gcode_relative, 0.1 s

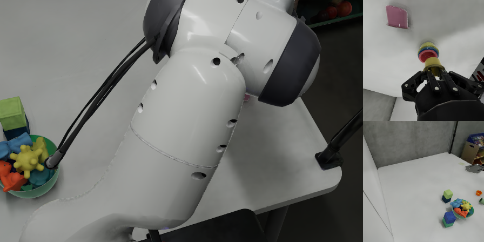R 494 -306 110, 16 43 -89, -94 35 0, 22. Camera -251 -8 1152, 55 -19 -81, -32 -95 0

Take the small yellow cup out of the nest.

G91 G1 X4.0 Y1.9 Z1.6 A-2.9 B0.8 C0.0 S44.3
